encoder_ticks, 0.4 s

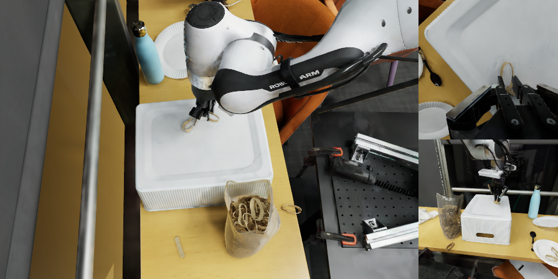R joints -10 32 -1 -92 1 125 14, 680 -130 205, 0 0 -100, 43 90 0, 21. Camera 640 332 985, 4 -44 -90, -100 -6 -1
1936,2417,2035,1004,2057,3469,2212,21

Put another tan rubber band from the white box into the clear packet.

1936,2422,2034,1022,2056,3450,2212,0
